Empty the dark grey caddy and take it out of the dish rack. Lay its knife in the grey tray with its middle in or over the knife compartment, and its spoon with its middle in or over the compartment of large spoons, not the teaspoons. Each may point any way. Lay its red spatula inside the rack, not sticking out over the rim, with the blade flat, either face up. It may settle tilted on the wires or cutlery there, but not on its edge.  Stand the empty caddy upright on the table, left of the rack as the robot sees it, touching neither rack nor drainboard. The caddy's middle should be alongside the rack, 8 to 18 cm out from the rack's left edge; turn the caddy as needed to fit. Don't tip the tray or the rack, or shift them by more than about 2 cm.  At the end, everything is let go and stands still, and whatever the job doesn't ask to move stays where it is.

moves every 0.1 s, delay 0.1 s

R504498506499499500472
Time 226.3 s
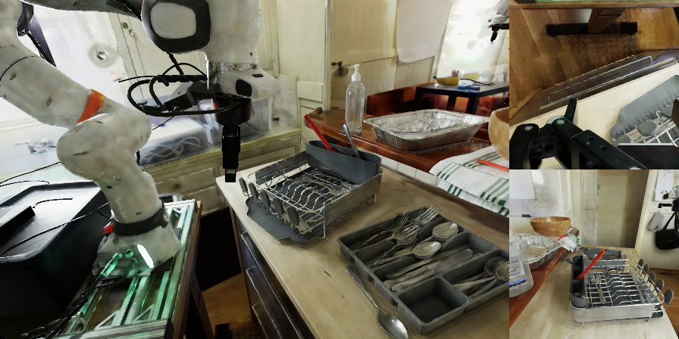C525 R480557368483598508495491599084e375463379

R509496513498498500472
R517493525496496500474
R525489535495496501484
R535485548494495501493
R543482557493494501500
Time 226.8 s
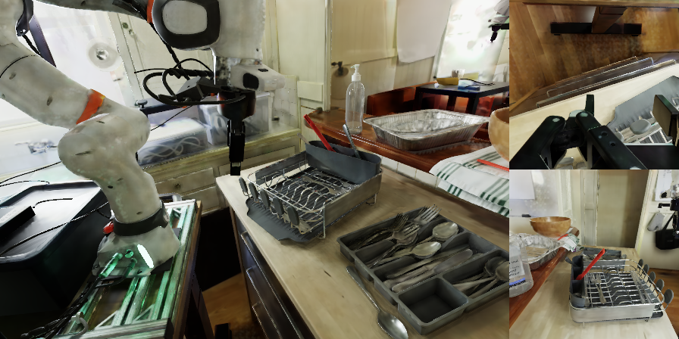C525 R483555376483598502489496599056e380461379

R550480566492493502500
R555478572491492502500
R558478575490492503500
R558478577490492504500
R557478577490492505500
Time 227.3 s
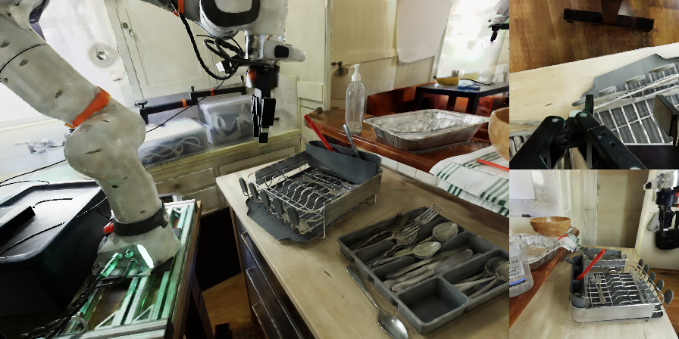C525 R500547401485598487476509597056e397455382

R557477576489492506500
R558477574488492505500
R559478572487491505500
R560481573486491504500
R561483574486492504500
